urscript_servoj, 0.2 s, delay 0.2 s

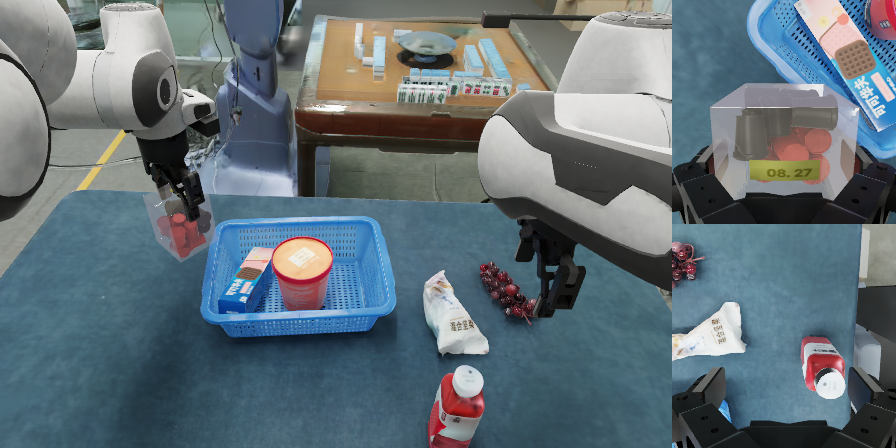R joints 1 -40 0 -152 -1 113 45, 339 -247 313, 2 -2 -100, -100 -2 -2, 85. L joints 14 5 -10 -120 1 125 -2, 555 288 236, -1 0 -100, -65 -76 0, 78. Camera -86 -12 771, 75 3 -66, 5 -100 2
servoj([0.0094, -0.7043, 0.0064, -2.6580, -0.0162, 1.9781, 0.7898]) # right
rq_move(0) # right
servoj([0.2407, 0.0861, -0.1743, -2.1015, 0.0184, 2.1817, -0.0262]) # left
rq_move(21) # left

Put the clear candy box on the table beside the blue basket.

servoj([0.2868, 0.1536, -0.1325, -2.1003, 0.0343, 2.2532, 0.1444]) # left
rq_move(140) # left
